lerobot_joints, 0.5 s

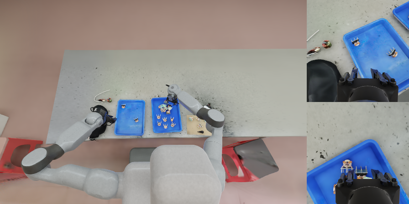R joints 6 68 -60 55 151 -24 65, 603 -137 43, 10 -2 -100, -42 -91 -3, 49. L joints -23 -13 84 -104 -79 38 -2, 444 335 137, 38 -20 -90, -48 -88 0, 39. Camera 58 30 1336, 40 -1 -92, -1 -100 0
{"right_j1.pos": 6.0, "right_j2.pos": 67.7, "right_j3.pos": -59.7, "right_j4.pos": 54.8, "right_j5.pos": 150.9, "right_j6.pos": -23.8, "right_j7.pos": 64.7, "right_grip.pos": 55, "left_j1.pos": -23.0, "left_j2.pos": -12.6, "left_j3.pos": 83.7, "left_j4.pos": -104.4, "left_j5.pos": -79.0, "left_j6.pos": 37.6, "left_j7.pos": -1.9, "left_grip.pos": 44}

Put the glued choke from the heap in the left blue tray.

{"right_j1.pos": 3.9, "right_j2.pos": 68.9, "right_j3.pos": -57.7, "right_j4.pos": 52.5, "right_j5.pos": 149.1, "right_j6.pos": -24.6, "right_j7.pos": 64.2, "right_grip.pos": 6, "left_j1.pos": -23.0, "left_j2.pos": -12.6, "left_j3.pos": 83.7, "left_j4.pos": -104.4, "left_j5.pos": -79.0, "left_j6.pos": 37.6, "left_j7.pos": -1.9, "left_grip.pos": 45}
